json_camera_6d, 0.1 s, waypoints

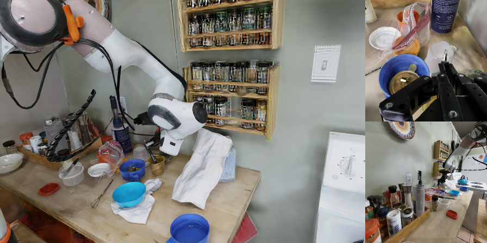R -138 100 963, -56 37 74, 67 -32 67, 9. Camera 547, -8 -93 -36
{"arm": {"position": [-0.138, 0.100, 0.963], "rotation": [-0.482, -0.873, 0.070, 0.674, -0.319, 0.666], "gripper": 0.009}}

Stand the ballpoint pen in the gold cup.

{"arm": {"position": [-0.136, 0.103, 0.965], "rotation": [-0.486, -0.870, 0.086, 0.672, -0.309, 0.673], "gripper": 0.000}}
